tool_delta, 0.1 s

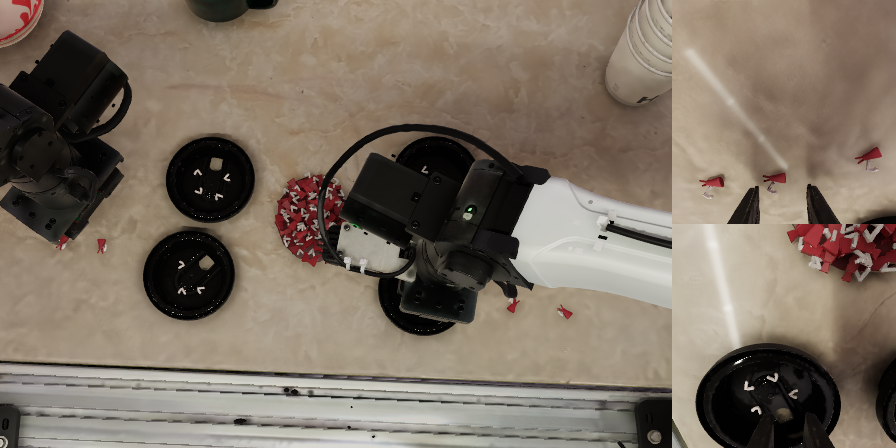R 102 821 155, -6 100 3, 19 -2 98, 20. L -238 838 231, 2 100 3, 57 -4 82, 31. Camera 860, 1 97 24, 100 -1 0

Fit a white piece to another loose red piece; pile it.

R507502502500501500500 L501497504501500499501
